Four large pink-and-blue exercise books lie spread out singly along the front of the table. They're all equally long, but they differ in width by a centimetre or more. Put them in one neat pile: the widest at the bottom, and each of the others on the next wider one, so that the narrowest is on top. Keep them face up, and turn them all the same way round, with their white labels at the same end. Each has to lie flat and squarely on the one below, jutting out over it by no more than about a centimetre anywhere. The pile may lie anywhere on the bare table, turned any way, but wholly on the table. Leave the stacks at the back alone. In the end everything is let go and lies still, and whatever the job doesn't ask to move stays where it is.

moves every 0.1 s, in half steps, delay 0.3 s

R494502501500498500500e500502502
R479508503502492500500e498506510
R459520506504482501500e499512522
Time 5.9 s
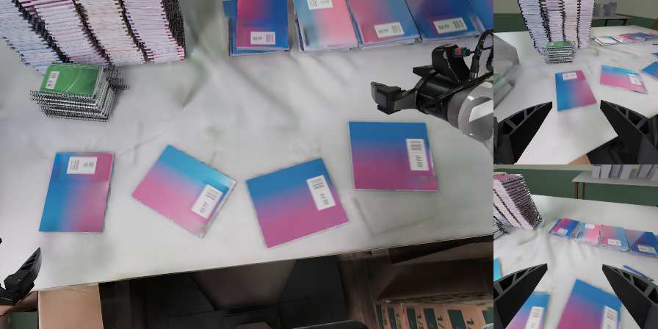C569 R571640341468562572592502539089e630589228 L397668269521558579597498476090e445649172

R439532505504472501500e496514536
R421542500502462498500e493516547
R408552490503454494500e489516555
R402564477504446490500e486512563
R405578459500440484500e482504566
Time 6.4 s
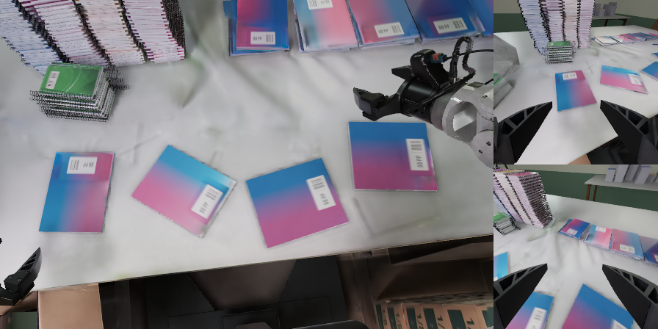C569 R561644342457560567585501553089e630591233 L397668269521558579597498476090e445649172

R419588445499436478500e477494569
R442596430496432471500e475486569
R476604421494430463500e471480566
R510602423492434458500e470472562
R544596428491438456500e469468554
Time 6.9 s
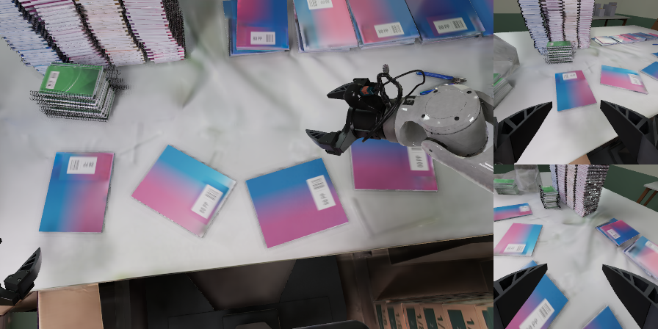C569 R538662332437567539545490589089e626592249 L397668269521558579597498476090e445649172

R571584436489444454500e471466546
R589564451491454456500e474466536
R588544465492462460500e478468527
R576530477493472469500e483476520
R548514491497484481500e490486513
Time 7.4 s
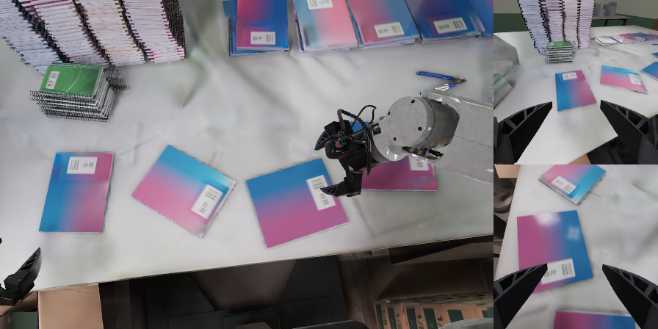C569 R546686313456590501486493599089e619586262 L397668269521558579597498476090e445649172

R520504499499496494500e495494503
R504500501
hold
hold
hold
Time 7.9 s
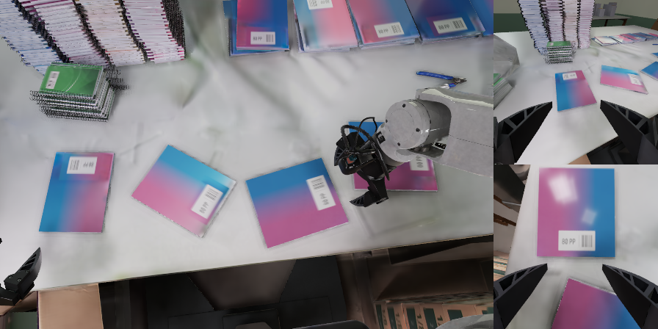C569 R559691308474596491469501595089e616581266 L397668269521558579597498476090e445649172

L501498504e496498497
L505492517499504506500e485490490
L515486533500508512500e471480481
L531482545500512516500e458470473
L551484550498516516500e448458468
L573490552496520514500e438450468
L594502547494522511500e432442469
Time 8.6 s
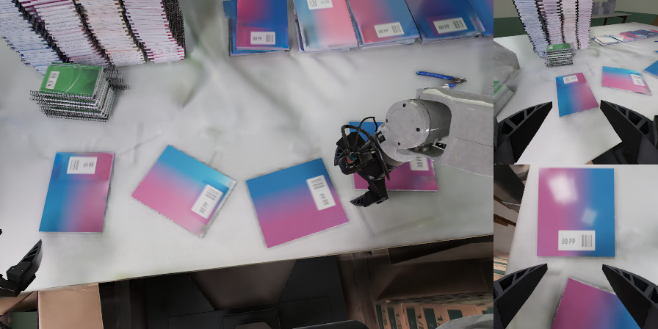C569 R559691308474596491469501595089e616581266 L398665274519559579596504474090e441646170

L612514536493524507500e431436475
L625524517490524502500e432434481
L630532500486522500500e435434488
L628538481484520498500e440436493
L616538467484516496500e450442498
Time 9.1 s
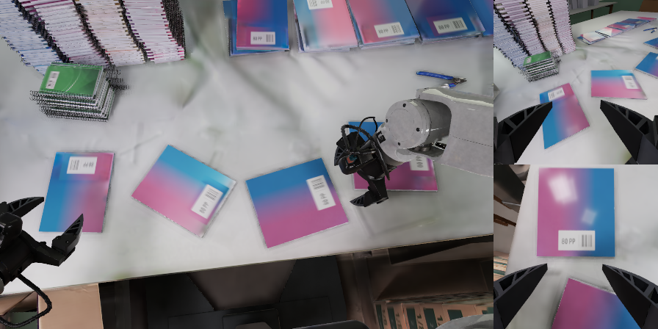C569 R559691308474596491469501595089e616581266 L419664287525563574590512459090e426633163

L599534463484514496500e459452502
L576528465486510496500e469466505
L546516475492506499500e481478503
L520508487e492490501
L507502495
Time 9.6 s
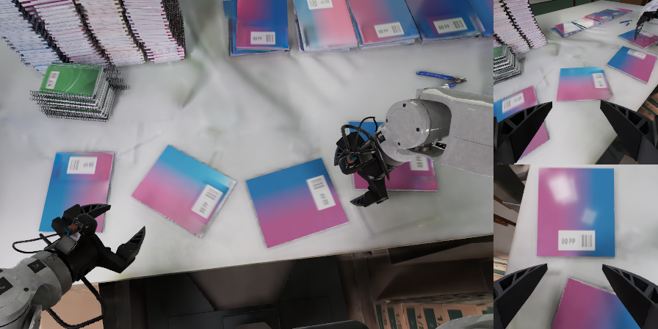C569 R559691308474596491469501595089e616581266 L445672282536570562585504447090e414620162

hold
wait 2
L504500501e498502502
L511498506501500496500e497508508
L524496516504500490500e498516514
L534494526504500488500e497526522
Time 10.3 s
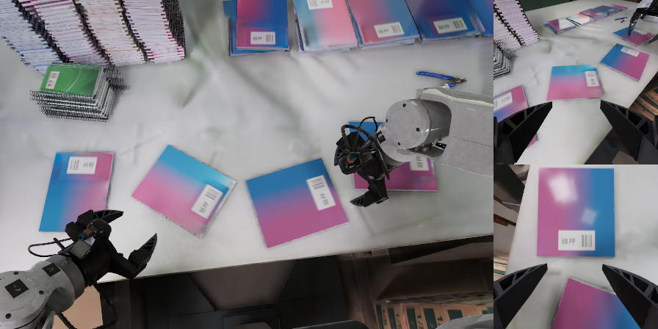C569 R559691308474596491469501595089e616581266 L449673280537571560584503445090e412618163

L544492531504502486500e495534530
L555486537506502485500e494538536
L562486542507502483500e494540542
L572484542507504481500e492544549
L581482541505506483500e493544558
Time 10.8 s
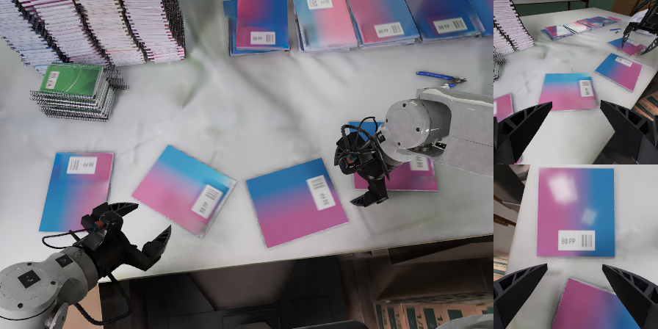C569 R559691308474596491469501595089e616581266 L458672285544566561583496445090e411623168

L587480538505508483500e492544566
L591478536504510484500e489540573
L593482529502512486500e488534579
L594484523502514490500e489530583
L589492514499516494500e488524587
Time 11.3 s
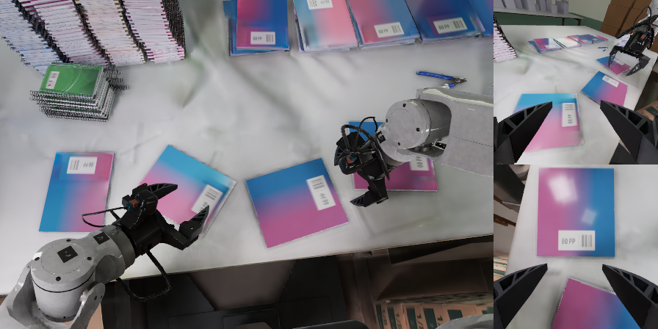C569 R559691308474596491469501595089e616581266 L478668294556556561579485441090e409633181

L586498507498518500500e488516589
L577506502497518504500e486506591
L567510496499516508500e486498589
L552522492498516512500e487490585
L540530488498516516500e487484583
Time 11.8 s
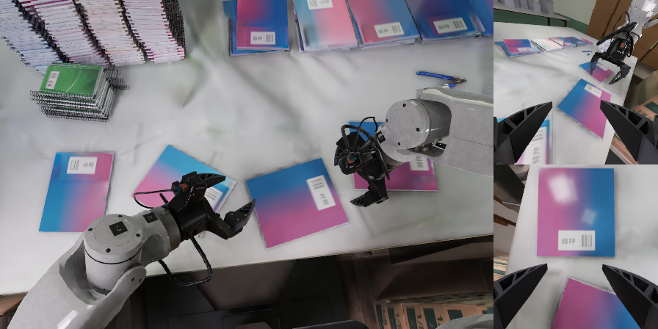C569 R559691308474596491469501595089e616581266 L501667296567553552570478432090e406639200

L524538490497514520500e488478579
L512542490497512522500e488474575
L497544493498510524500e490470567
L484546496498508526500e489466561
L476544498498506526500e490466553
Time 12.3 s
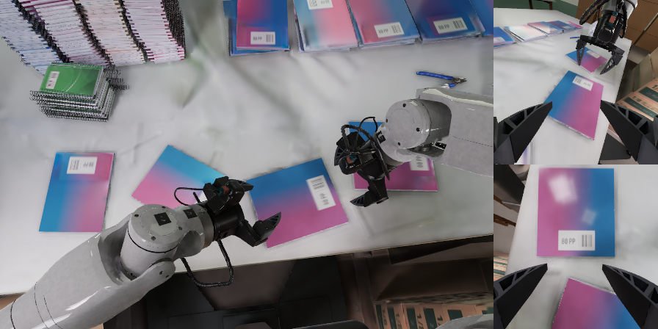C569 R559691308474596491469501595089e616581266 L512675292566563541563483424090e403636220

L469542503500506524500e491466545
L467536505501504522500e492468537
L465532507501502520500e493472529
L469524505501502516500e494476523
L473518506500500512500e496482516
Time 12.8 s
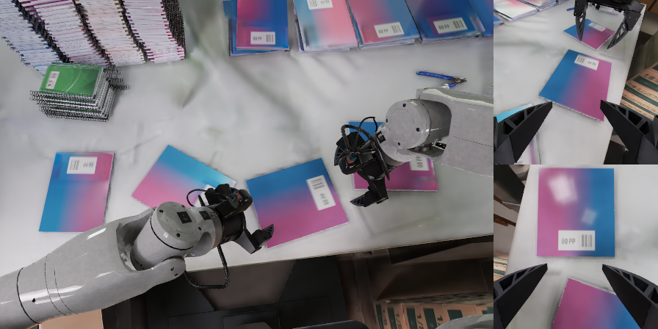C569 R559691308474596491469501595089e616581266 L508686290554577535561493421090e401629233

L483510505501500508500e496488510
L491504505e499494504
L495502503
hold
L497502504
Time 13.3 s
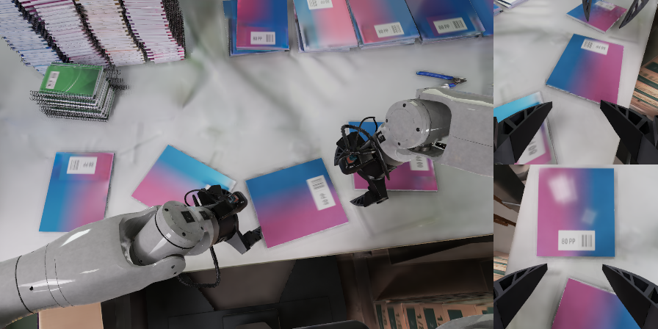C569 R559691308474596491469501595089e616581266 L502691290546582534560500420090e400624237

hold
hold
hold
hold
R498508500500500500460 L502508500500500500460
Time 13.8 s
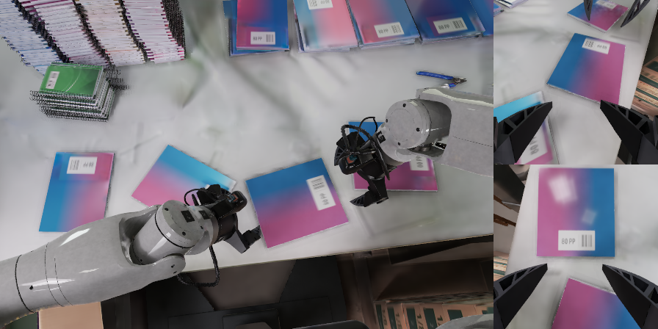C569 R559691308474596491469501595089e616581266 L502691290545582535560500420090e400624238

R496516499500500500460 L506514501500500500460
R494520497500500498460 L510518502500500498460
R494518499500500500460 L510518500500500498460
R494518499500500500460 L508520499498500500460e506496515
R496518499500500500469 L508520499498500500471e505496519
R494518497498500500487 L505516507502500500489
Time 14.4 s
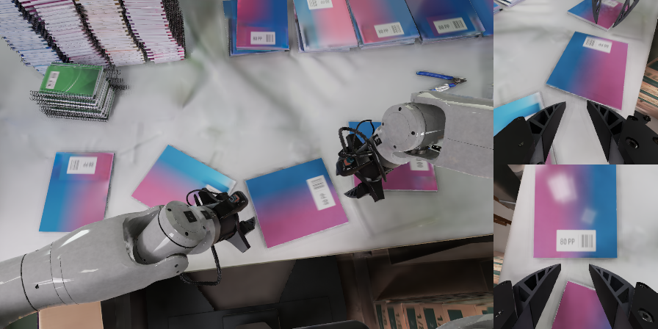C569 R558694308474596491469500595039e615582267 L503694291545582535561501420037e401625238

R494520499 L505516505
R496520499 L506518501
R496518499 L506520499
R496514499 L504516499
R496512499 L504512499
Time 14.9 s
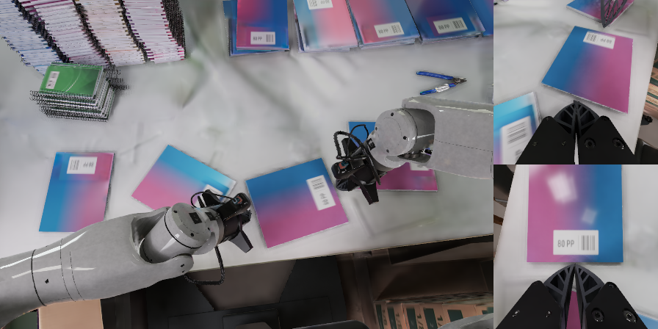C569 R557699308474596491470501595000e613583270 L504699292545582535561501421000e402625241

R494506497 L508506499
R490502496 L512504500
R490502496 L512502500e506498515
R489502494 L508502501e506496515
R491502495 L506502501
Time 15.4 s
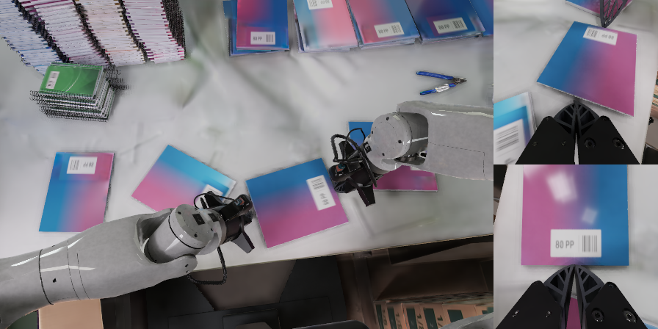C569 R556701308474596491470501595000e611585271 L505701292545582535561501420000e404627241

R489502492 L506502501
R489500492 L508498501
R489498492 L510496502
R487496492 L510492502
R485494490 L512488502
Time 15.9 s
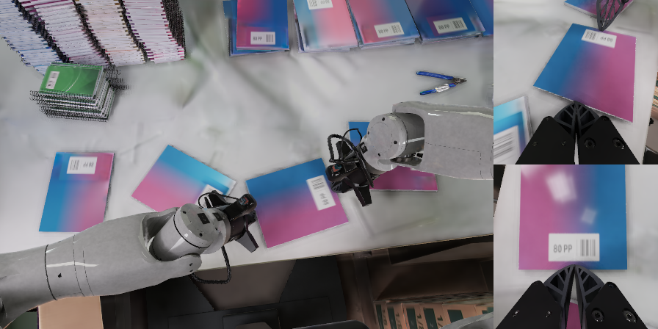C569 R554702308474596491470500595000e611585272 L507701292546582535561501420000e405627244

R483488489 L514484504
R483484491 L516478504
R483480491 L516470504e502488514
R485478492 L518466503e500484516
R485476490 L516466504
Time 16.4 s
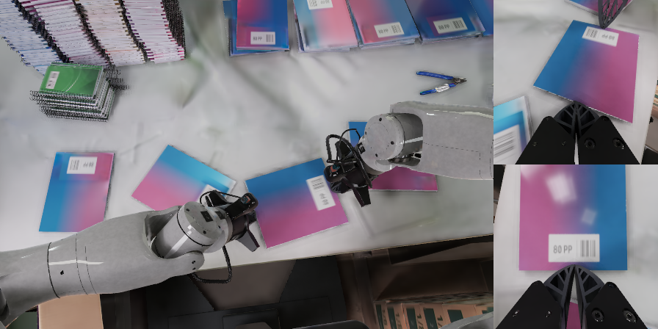C569 R554701308476597492470501596000e611584272 L507701292543583534561501421000e405627244

R485478490 L516466502
R484486487 L516474502
R486492488 L516480504
R486496488 L516484502
R486496488 L516484502
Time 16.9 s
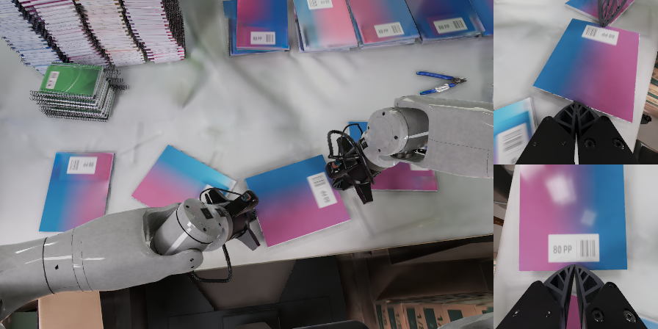C569 R554696308476597492471500596000e612582271 L507697292543583534561501421000e405624246

R486496488 L516484502
R486496488 L516484502
R486496488 L516484502
R485496490 L516484502
R485498490 L516484502
R485498490 L516484504
R485496490 L516484504
R485496490 L516484502
R485496490 L516484502
R491496491 L521484505
R497494491 L527482508501504494500
R505494495499502504500 L536480514501506494500
R510492498 L542480519503506494500
R505494495 L536480514503504494500
R505494497497502504500 L537480510503504494500e518492529
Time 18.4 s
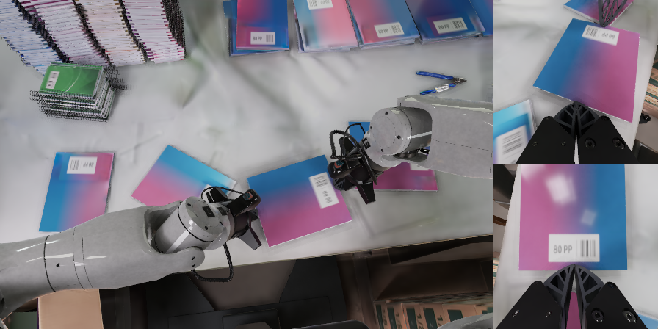C569 R555696308476597492471501596000e613582270 L508697293543584533560501420000e406624247

R509494497 L542480515503504494500e521490536
R514492498499502504500 L546480517503506496500
R509494495 L540482514503506494500
R507494495499502504500 L541482510503506494500
R510494498497502504500 L545482513503506494500
